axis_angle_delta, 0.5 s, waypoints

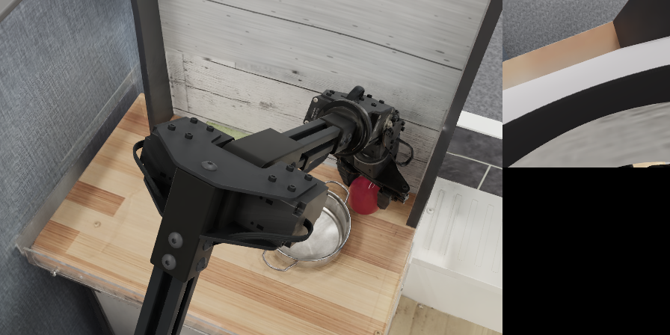R 414 -80 27, 21 -8 -97, -33 -94 1, 39. Camera -20 -119 625, 55 24 -80, 40 -92 0

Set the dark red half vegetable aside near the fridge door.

position: -0.3 -1.2 2.7; rotation: 0.42 0.81 -0.40 0.5; gripper: 0.0
